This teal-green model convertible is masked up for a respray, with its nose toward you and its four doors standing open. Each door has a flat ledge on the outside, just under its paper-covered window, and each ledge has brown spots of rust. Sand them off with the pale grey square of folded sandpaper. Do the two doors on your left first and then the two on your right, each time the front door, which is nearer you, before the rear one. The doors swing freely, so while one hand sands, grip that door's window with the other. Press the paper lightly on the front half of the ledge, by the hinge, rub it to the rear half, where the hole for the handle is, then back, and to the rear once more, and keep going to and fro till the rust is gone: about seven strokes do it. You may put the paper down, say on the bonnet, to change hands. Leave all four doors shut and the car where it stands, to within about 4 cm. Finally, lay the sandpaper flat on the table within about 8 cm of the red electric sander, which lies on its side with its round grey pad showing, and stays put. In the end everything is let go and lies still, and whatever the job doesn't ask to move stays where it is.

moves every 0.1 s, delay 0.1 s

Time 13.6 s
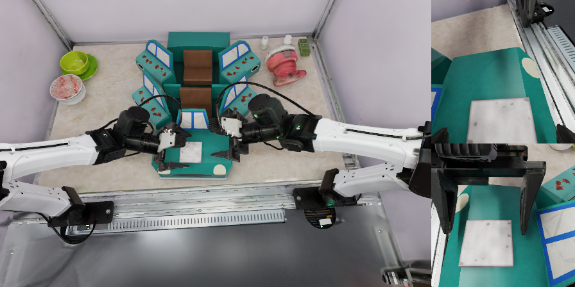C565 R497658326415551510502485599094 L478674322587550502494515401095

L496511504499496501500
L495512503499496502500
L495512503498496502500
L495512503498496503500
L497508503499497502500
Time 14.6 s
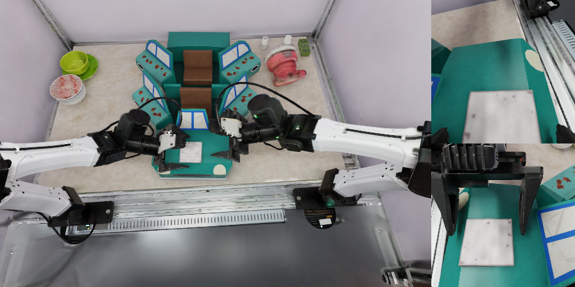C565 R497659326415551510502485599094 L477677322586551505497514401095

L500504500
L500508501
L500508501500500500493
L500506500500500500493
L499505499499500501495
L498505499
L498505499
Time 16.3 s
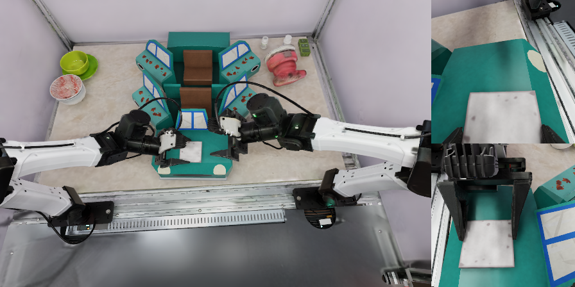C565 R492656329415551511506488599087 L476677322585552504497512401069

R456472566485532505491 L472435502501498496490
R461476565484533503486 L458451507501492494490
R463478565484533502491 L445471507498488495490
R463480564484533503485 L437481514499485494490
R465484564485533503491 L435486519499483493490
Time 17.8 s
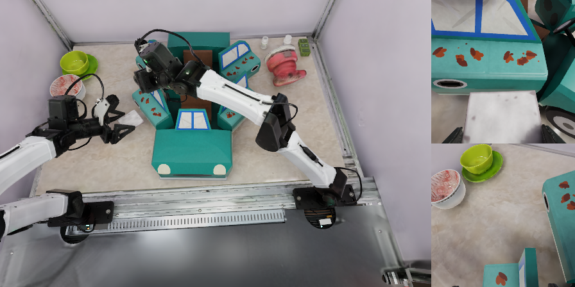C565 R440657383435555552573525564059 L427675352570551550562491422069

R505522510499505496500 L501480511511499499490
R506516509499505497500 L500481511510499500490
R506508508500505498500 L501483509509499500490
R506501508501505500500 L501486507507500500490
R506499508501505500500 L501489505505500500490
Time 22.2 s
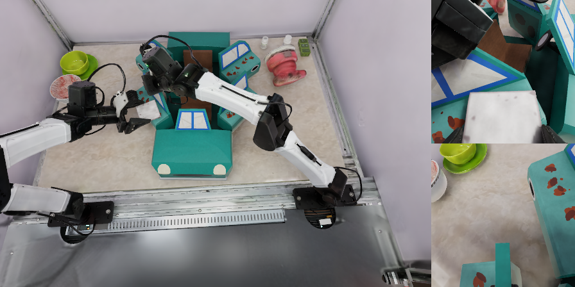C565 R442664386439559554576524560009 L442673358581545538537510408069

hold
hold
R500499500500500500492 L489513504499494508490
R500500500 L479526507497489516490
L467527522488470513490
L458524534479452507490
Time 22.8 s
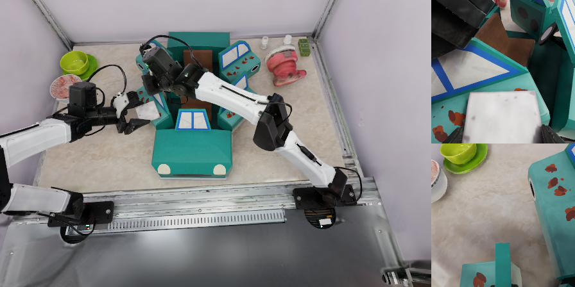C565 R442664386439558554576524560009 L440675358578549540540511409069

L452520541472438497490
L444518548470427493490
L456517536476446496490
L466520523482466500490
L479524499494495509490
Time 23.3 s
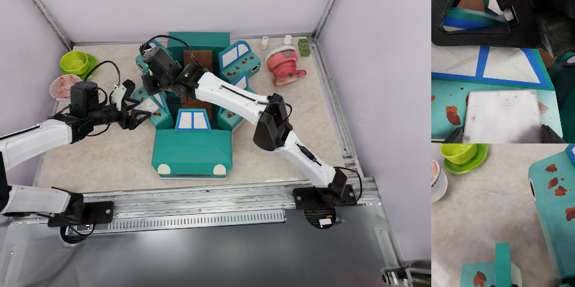C565 R442664386439558554576524560009 L439674363570550551567479429069

L490526481504517515490
L496527467514534519490
L502527455520546520490
L502521467517535517490
L500515483512521513490
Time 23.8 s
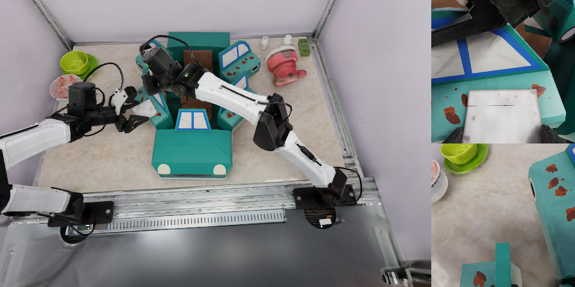C565 R442664386439558554576524560009 L438675360575550543544511411069

L488517503497493508490
L477519518485472503490
L464522528473451496490
L453522538467435491490
L458519535470441491490
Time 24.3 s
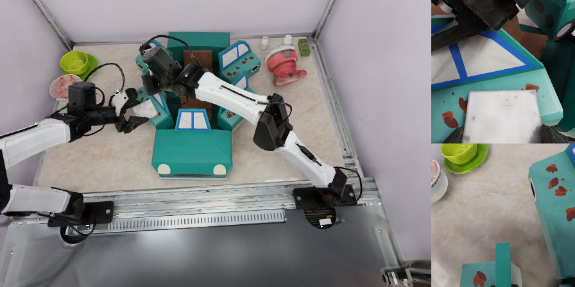C565 R442664386439558554576524560009 L438675361572551546555497417069

L463517531475450493490
L473520513485475502490
L484523497494498509490
L493526478507521516490
L500528462516538520490
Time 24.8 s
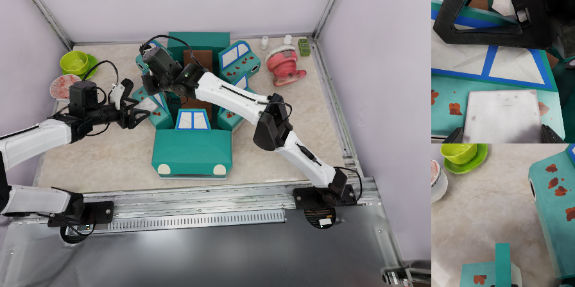C565 R442664386439558554576524560009 L438674363570551550564485425069

L502525463519539519490
L506519465518537516490
L498516486507514511490
L488517504496493508490
L474521518481467501490
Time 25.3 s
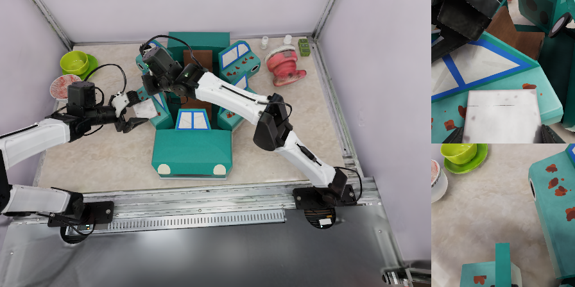C565 R442664386439558554576524560009 L439675360575550544541519410069

L461524530471447496490
L457522534467439491490
L454518538469436489490
L467517524477458495490
L476520511485478501490
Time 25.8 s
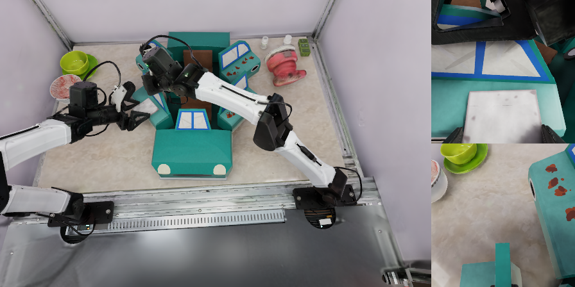C565 R442664386439558554576524560009 L439674363570551550566481427069

L485524492498504511490
L495526475508525517490
L500526463517539519490
L505525453522547519490
L503518471515530515490
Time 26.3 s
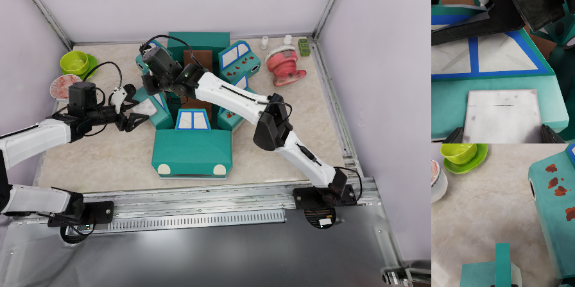C565 R442664386439558554576524560009 L438676360573551545549505413069

L497515491507511511490
L483518508490483505490
L472520523480463501490
L461521531470445494490
L451520540467432490490
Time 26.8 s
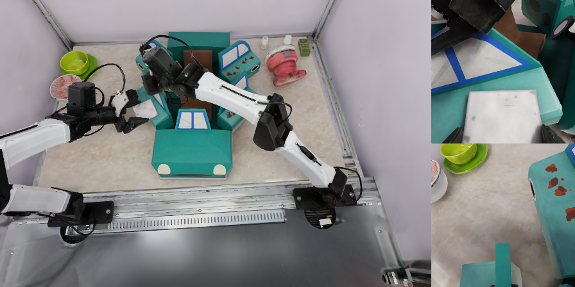C565 R442664386439558554576524560009 L438676360573551545551503414069

L452517539471436490490
L452518536475442492490
L453501502495473501490
L459483465514504508490
L464484462516510511490
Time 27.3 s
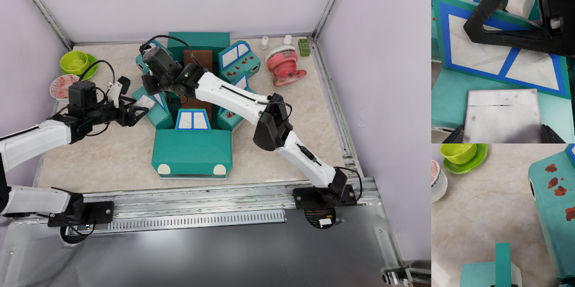C565 R442664386439558554576524560009 L431674363562552559576481437069

L484482473513512508490
L499494490505508505490
L500506495499504503490
L499503498
L498500500
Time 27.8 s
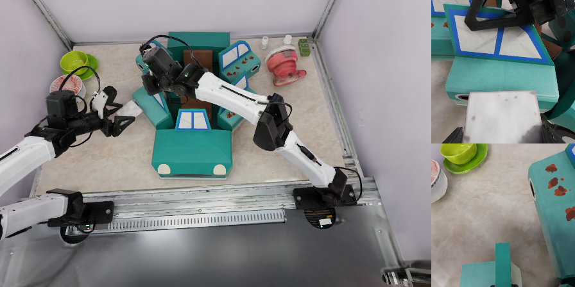C565 R442664386439558554576524560009 L428670356565549558569493428069

L498500501
L498499501
L498498502
L498498502
L499497502
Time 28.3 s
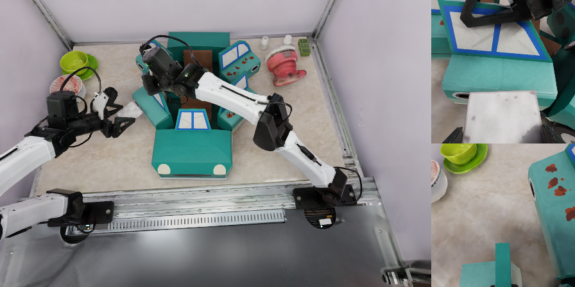C565 R442664386439558554576524560009 L427671355565550557569493428069

L499497502
L500497502
L500497502
R516499501500513500492 L500497502
R532498503501525500492 L500497502
R550498499501539500492 L500497502
R559498494501546499492 L500497502
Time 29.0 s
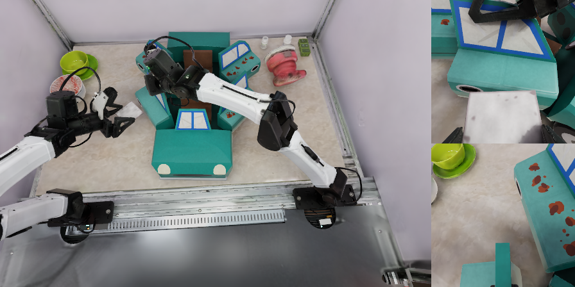C565 R448664386449558564585524546009 L427671355565550557569493428069

R560498488501548499492 L500497502
R559497482501548498492 L500498501
R550497482501540498492 L499486514503500500490
R540497483502533499492 L498474527506501500490
R526496488502521498492 L496471536506501500490
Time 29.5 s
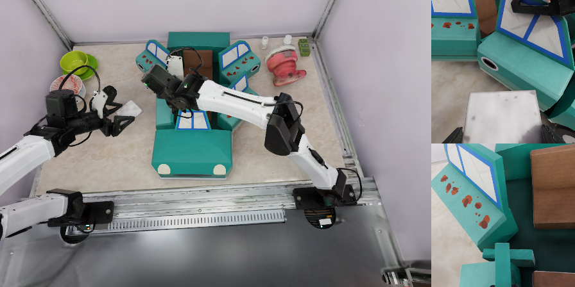C565 R465664382484559579597524501009 L427667359565548559570495428069

R517495492503514498492 L495478535504502501490
R512490496503508497530 L496490530502502502490
R512485496504507498530 L497495528502501502490
R505455497506503506540 L499498529
R499440498504496513516 L500499531502500501490
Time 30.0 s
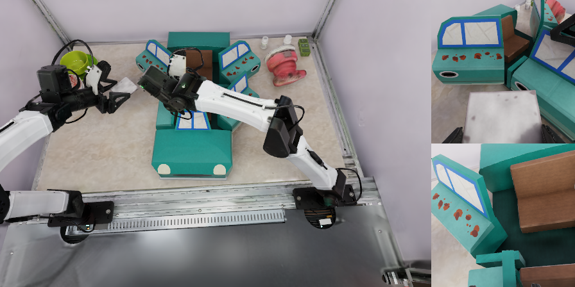C565 R467656381488554583597526497043 L424659374564545562571499429069

R489442507501486517515 L502500534503500501490
R479451514499477519507 L503501535504500501490
R470483526494469516500 L505503535504500501490
R466519537490464511500 L506504536504500501490
R463544544489461507500 L507506536504500501490
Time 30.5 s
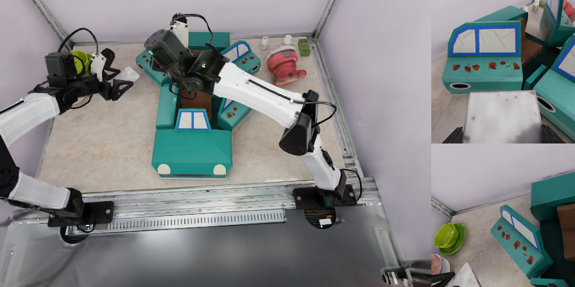C565 R463628388458540581585549519058 L425661387563546563571499429069

R460553544489458507500 L508507536504500501490
R461552541495457507506 L508517530501500502490
R464547537501457507506 L509526524498500502490
R476551530502461505509 L508522514
R484551527502464505506 L507513507
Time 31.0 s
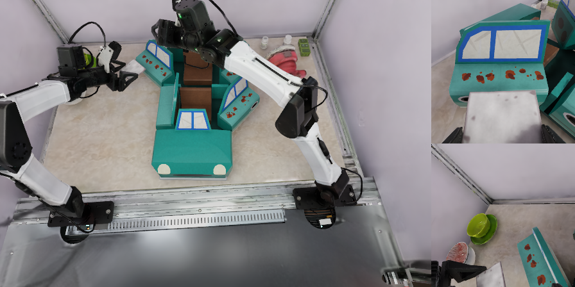C565 R458632408427532560566554551066 L426669398563547561571497429069

R488560520495476501500 L506503503
R489569515488486497500 L505497503503500501490
R485576505485492495500 L505498502503500501490
R482580497484493494500 L505498502503500502490
R482587492482493492500 L504499501
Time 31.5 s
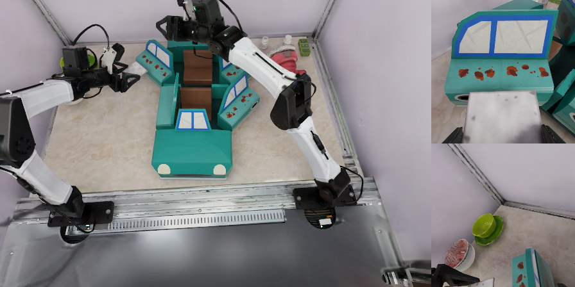C565 R459638418420527553558553561069 L427669398563547561571498429069

R482593491481493492500 L502500501
R484589492482494492500
R487581492482494493500
R490569493484495494500
R491561493485495495500
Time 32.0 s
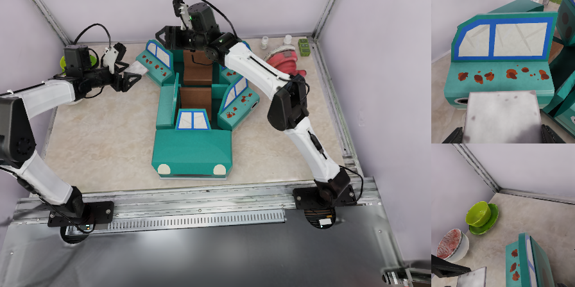C565 R456646417420532550559553560069 L427669399562547562571499430069

R491560493485495496500
R491560493485495496500
R492557494486496496500
R495549495488497496500
R497534495491498497500
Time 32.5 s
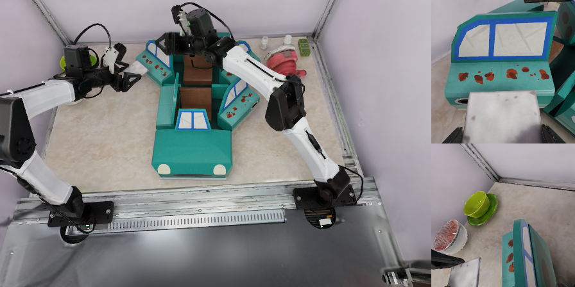C565 R455658416419539545559556558069 L427669399562547562571500429069

R499514497495499499500
R500497499
R500490501
R500490501
R501490501
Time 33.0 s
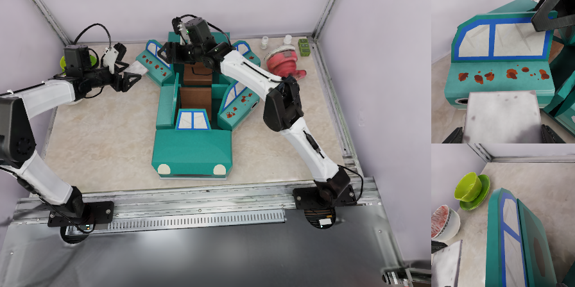C565 R454663415420543541559559555069 L427669399562547562571500429069

R501490502
R501491501
R501491501
R500491501
R501491501
R501492501
R500492501502500501482 L512499499503508501490
R501493501501500500482 L524498499506515503490
R501493500501500500472 L532499501507520503490
R501493500501500500483 L537503500506522503490
R501493500501500500475 L532508500504519503490
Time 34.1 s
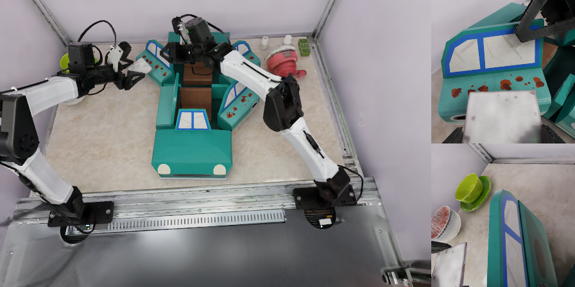C565 R454663415419542541559559555036 L434668401569545557561508421069

R500493500501500500485 L528511500502517503490
R500493500501500500479 L522514501500512502490
R500495500501500500488 L518517502499510501490
R500500500500500500493 L511515499498506500490
R499500499499500501495 L508511497497505500490
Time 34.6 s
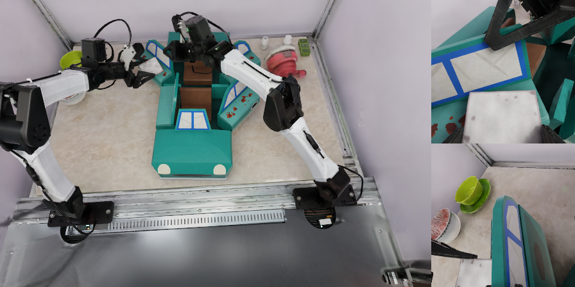C565 R455661415420542543560557556015 L440672404574546550550512414069

R499500499499500501495 L506504496498504499490
R499500499499500501495 L505501496498503499490
R499501499499500501504 L505502495498503499490
L505502495498503499490
L505502496498503499490
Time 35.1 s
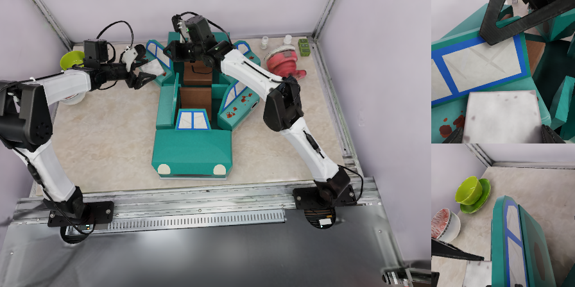C565 R455661415420542543560557556015 L441673403574546548549512414069

L504502497
L502502498
L500502499
hold
hold
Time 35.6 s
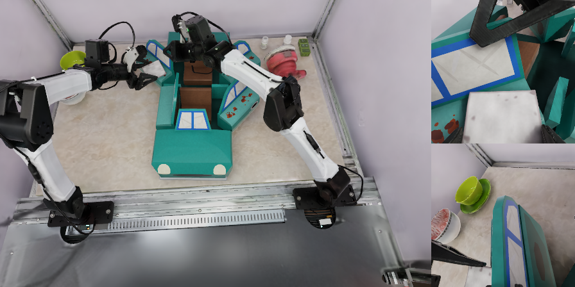C565 R455661415420542543560557556015 L442673403576546546547510412069

hold
L488515503497493509490
L476529505495487517490
L462529518486468512490
L453524530480450504490
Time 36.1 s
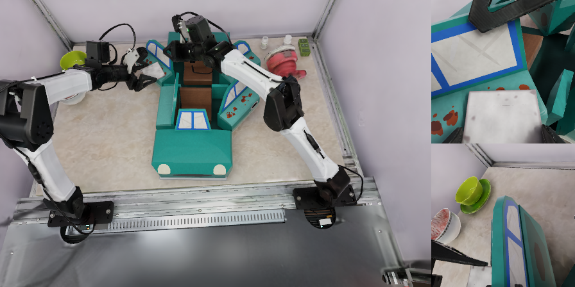C565 R455661415420542543560557556015 L441676403573550547549509413069

L444523536473435495490
L434520543471423491490
L446522532477443494490
L456524520483464498490
L467529504496492510490
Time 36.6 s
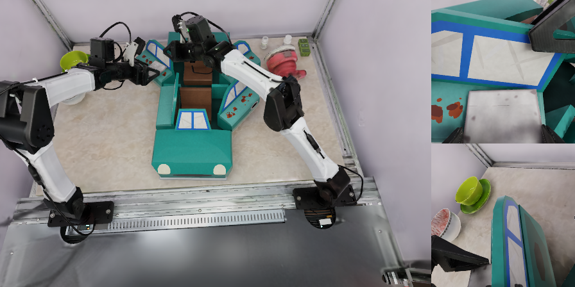C565 R455661415420542543560557556015 L442673405565553554573476436069

L479531489505514517490
L485532476516532522490
L493532464522544524490
L493526476518532521490
L493520489514518516490
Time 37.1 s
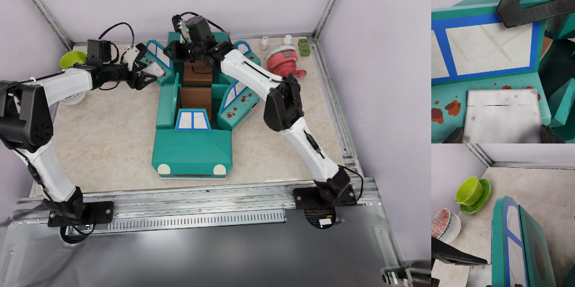C565 R455661415420542543560557556015 L440676402570554548552507415069

L480519509500490509490
L468521523489468504490
L454523531478447495490
L442524538472430489490
L448521535474437489490
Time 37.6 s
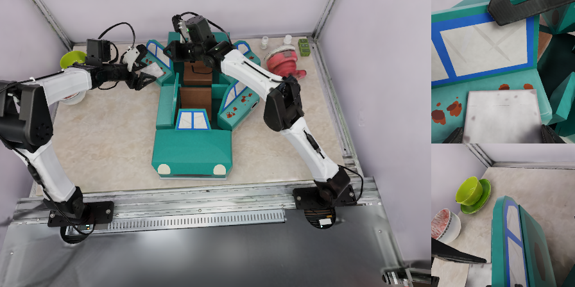C565 R455661415420542543560558556015 L440675404566555551563495423069

L452521530478446490490
L462525516488472500490
L476528499496497508490
L489531479507523516490
L498533464515541521490
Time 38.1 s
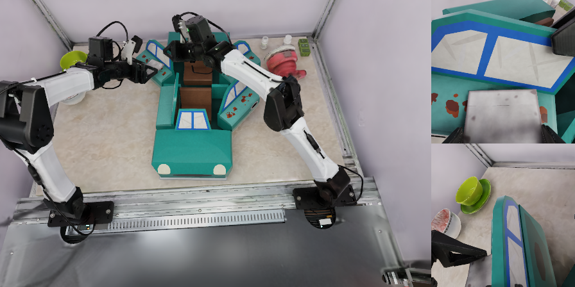C565 R455661415420542543560558556015 L439674407562555556574484435069

L500529465519542521490
L505524468519539518490
L496519489509514512490
L485519507500491508490
L469523519484464499490
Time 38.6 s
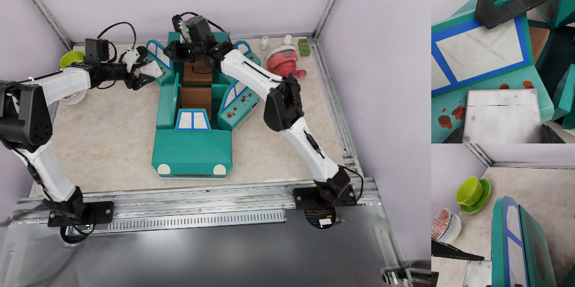C565 R455661415420542543560558556015 L439675403569553549549515414069

L454526529475444493490
L450524532472436488490
L447521534474433485490
L461522520480456492490
L471525509487478499490
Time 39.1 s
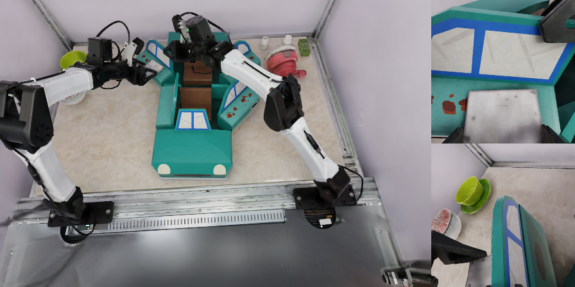C565 R455661415420542543560558555015 L440674407561555557576479438069

L481529491499506510490
L492531475508527517490
L499531464517542521490
L506529455522550521490
L503523473516532517490
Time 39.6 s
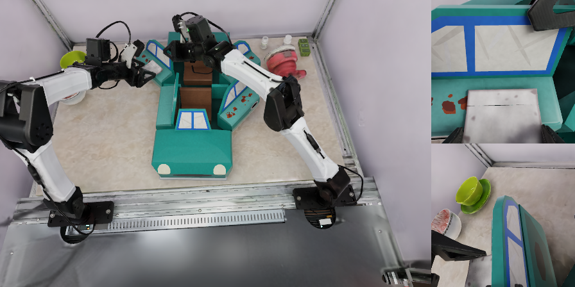C565 R455661415420542543560558555015 L438676404566555550559502419069

L496518493509511512490
L480520511494481505490
L466523524483460499490
L454524531475441491490
L444523537472428486490
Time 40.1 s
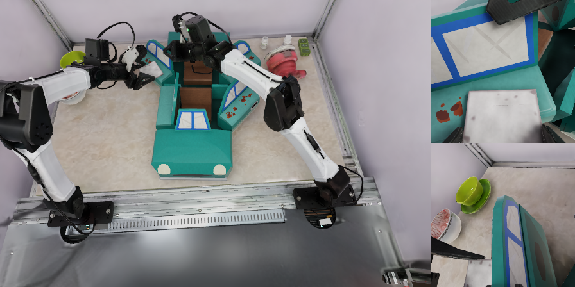C565 R455661415420542543560558555015 L438676404566556551561501421069

L445521535476433487490
L443523530478439489490
L448505499497473499490
L455487468516502508490
L460488464517509511490
